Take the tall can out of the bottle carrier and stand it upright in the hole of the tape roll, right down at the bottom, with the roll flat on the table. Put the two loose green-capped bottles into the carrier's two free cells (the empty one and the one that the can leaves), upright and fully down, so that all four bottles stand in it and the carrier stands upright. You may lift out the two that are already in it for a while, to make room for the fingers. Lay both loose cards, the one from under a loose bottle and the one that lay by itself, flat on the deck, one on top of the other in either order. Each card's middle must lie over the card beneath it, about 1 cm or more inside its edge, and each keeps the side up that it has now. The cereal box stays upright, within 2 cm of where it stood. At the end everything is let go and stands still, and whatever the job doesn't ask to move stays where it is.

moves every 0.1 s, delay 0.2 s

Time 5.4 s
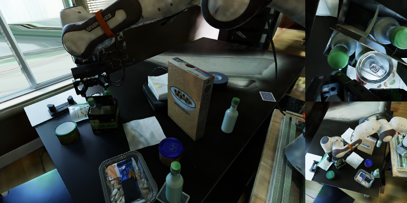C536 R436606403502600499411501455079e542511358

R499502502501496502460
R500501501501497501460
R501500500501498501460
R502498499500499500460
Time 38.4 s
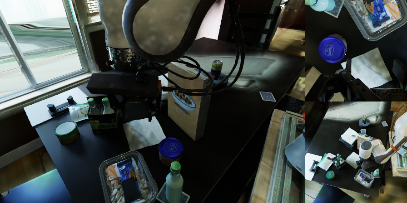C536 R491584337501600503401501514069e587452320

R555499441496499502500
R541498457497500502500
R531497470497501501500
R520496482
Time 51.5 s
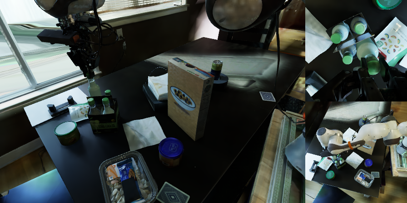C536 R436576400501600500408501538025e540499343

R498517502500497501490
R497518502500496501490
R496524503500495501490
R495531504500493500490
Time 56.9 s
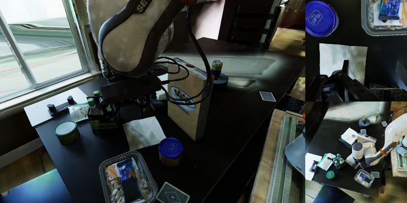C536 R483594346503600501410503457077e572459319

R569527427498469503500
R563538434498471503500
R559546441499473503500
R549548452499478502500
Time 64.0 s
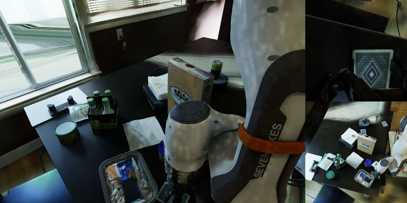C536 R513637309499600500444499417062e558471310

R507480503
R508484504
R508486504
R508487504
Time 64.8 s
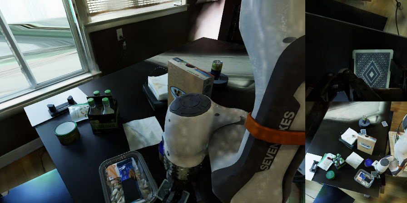C536 R514632310500600500444500417062e562468310

R501498500
hold
R499503501
R499503501
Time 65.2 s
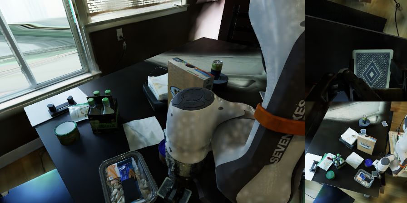C536 R515630309500600500443500418062e564466310

R498503501
R498503501
R498503500
R499503500
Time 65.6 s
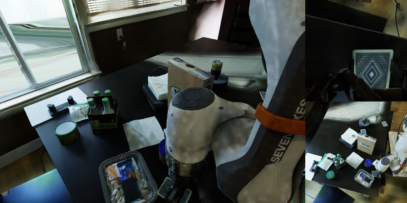C536 R515630310500600500443500418062e564466310

R499503500
R498503500
R498503500
R497502500
R497501500
R497501500
hold
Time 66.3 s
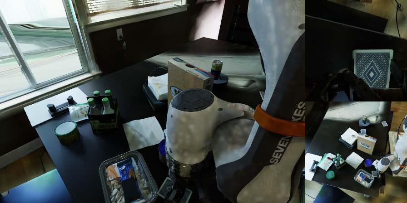C536 R515631310500600500443500418062e564466310

hold
hold
hold
R501493502
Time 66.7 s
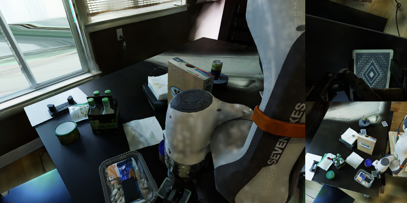C536 R515631310500600500443500418062e564466310

R502486504500501500500
R504468510500503500500
R506451514500505500500
R512430517499508500500
R518415517498510499500
R524408517497511499500
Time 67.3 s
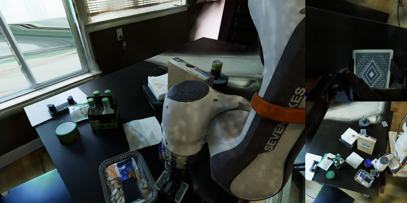C536 R512624316499600502440501420062e571461313

R528407518496513500500
R532409520496514500500
R533411523496515500500
R533414529496516501500
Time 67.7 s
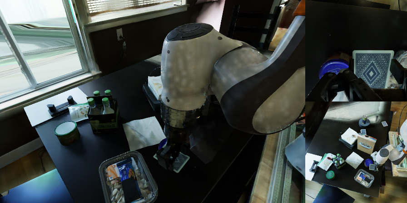C536 R514599325500600504430503428062e594451323

R533416534496517501500
R534422541496518501500
R535428546497518501500
R535438553498518501500
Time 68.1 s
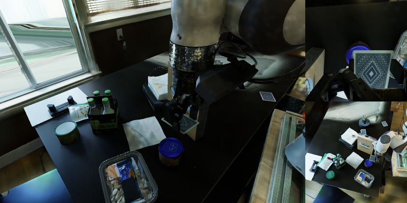C536 R520575337501600502419502442062e621449334

R536446558498518501500
R537459563498519501500
R538468567498519500500e537512486
R540478569498519500500e525508484
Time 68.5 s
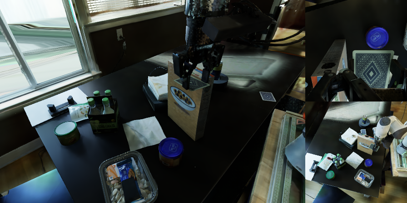C536 R529558357500600502409500459062e640452335

R541485570498519499500
R540497569498517499500
R539507568498517499500
R535522566497516499500
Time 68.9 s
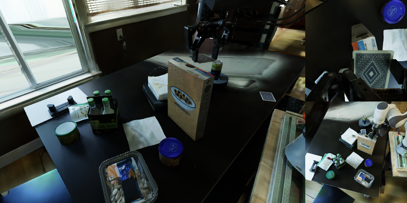C536 R541553381499600502402499482062e647454332

R530535566498516499500
R523546563498515499500
R519554560499514499500
R514556555499513498500
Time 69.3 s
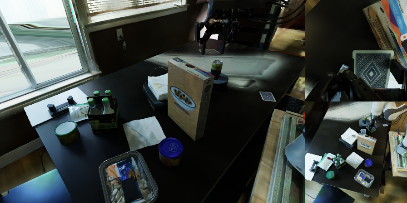C536 R553559401498600500400498503062e643453332

R511556551499512498500e419487522
R507553545499511498500
R504551543500510498500
R503548540500508498500
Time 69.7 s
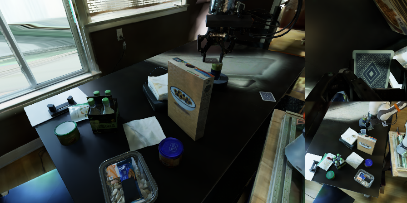C536 R559575416498600500402498519062e626450337

R503547538501507498500
R503545537501506497500
R504544536502506497500
R505547537502506497500
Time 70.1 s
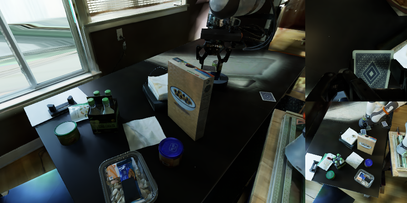C536 R561588426497600498405498530062e603451343

R506551537501506497500
R506556536500506498500
R505559536500506499500
R503561534500506500500
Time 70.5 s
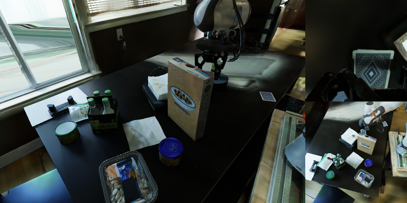C536 R564601436500600500408500538062e583458350

R502562532501506500500
R499556526501505501500
R496551521501504501500
R494541515
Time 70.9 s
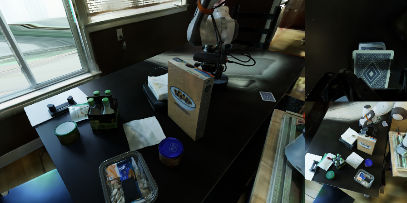C536 R567618444501600499411501546062e571470360

R492532512
R491523508
R491517506501499503500
R491512505501499503500
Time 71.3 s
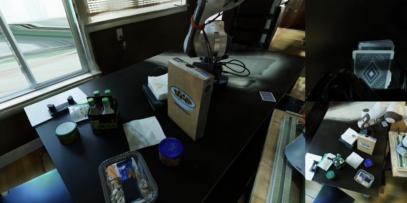C536 R568629446503600499413503548062e567479367

R492509504501499503500
R492507504502499503500
R492506503502499503500
R493504502501499503500
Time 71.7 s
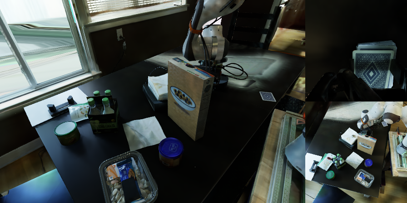C536 R568632447502600499413503549062e566481369

R493503501501498503500
R493503501501498503500
R493502501501498503500
R493502501501499503500
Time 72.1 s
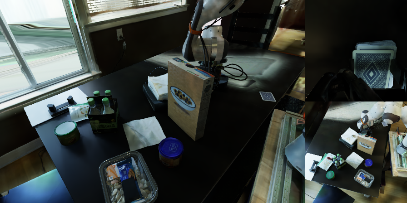C536 R568633447502600499413502549062e566482370

R494502501
R496501500
R498501500
hold
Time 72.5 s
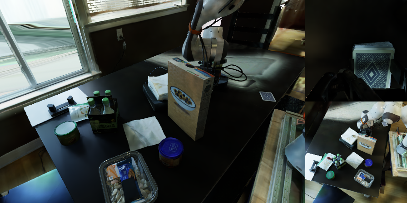C536 R566633448500600500412500548062e566482370

hold
hold
R500500500500500499516
R500500500500500499516
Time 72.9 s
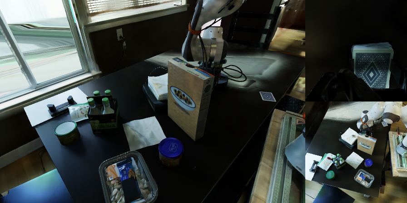C536 R566633448499600500412500548062e566482370

R500499500500500499514
hold
hold
hold
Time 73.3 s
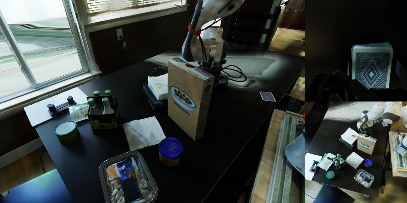C536 R566633448500600500412500548077e566482370

hold
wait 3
R502499500
R503492499
R503485498
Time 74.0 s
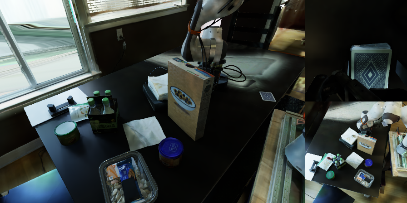C536 R565633448500600500412500547077e566482370

R504479497
R505473494
R518468490498499502500
R532464486497498503500
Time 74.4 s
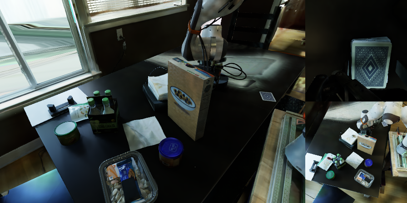C536 R567630450502600502412501547077e566481369

R552461482497497503500
R567458479497494504500
R577462476496492504500
R581467475496491505500
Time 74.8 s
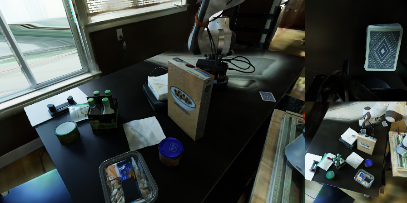C536 R580621450505600503411503546077e572474367

R583475474497490506500
R582481475497490506500
R582489478498489506500
R582495481499489505500
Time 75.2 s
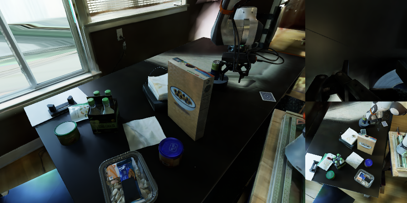C536 R608614446504600501408504540077e584467367

R581503486500489504500
R580510490500490504500
R569516495501492503500
R559521500502493503500
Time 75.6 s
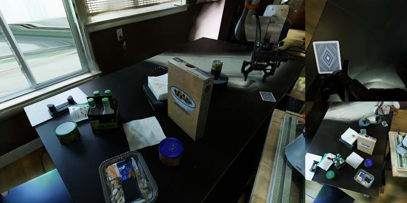C536 R635614441502600498405503532077e595465372

R542521505502495502500
R528521507501496501500
R515516508501497501500
R507513509502497501500
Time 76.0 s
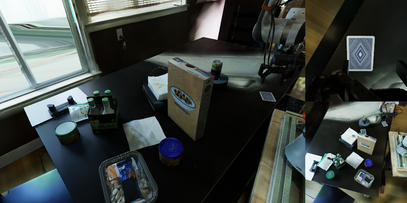C536 R652618439501600498404501528077e603468377

R502509508502498502500
R501506506502498502500
R500504505502499502500
R500503505502499502500
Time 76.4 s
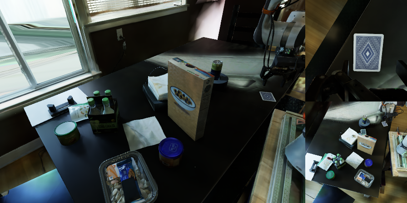C536 R654621440502600498404502527077e604470380

R499502505502499502500
R499503504502499502500
R500502503
R501502502
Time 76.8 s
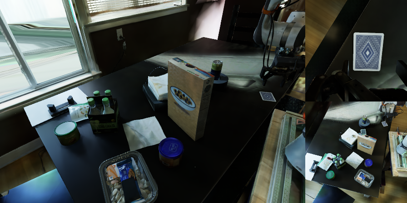C536 R654621441501600498404501527077e605471380

R501501502
hold
hold
hold
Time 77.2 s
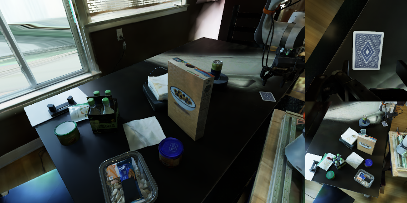C536 R654622441500600499403500526077e605471381

hold
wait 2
R501507499
R501514499500502500500
R502525499
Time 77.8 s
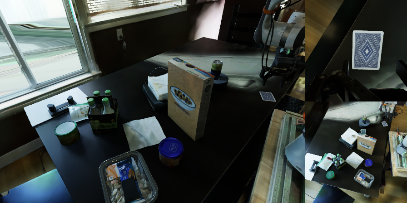C536 R654622442500600500403500526077e606472381

R503534500500502500500
R504534500
R504531500
R503524501
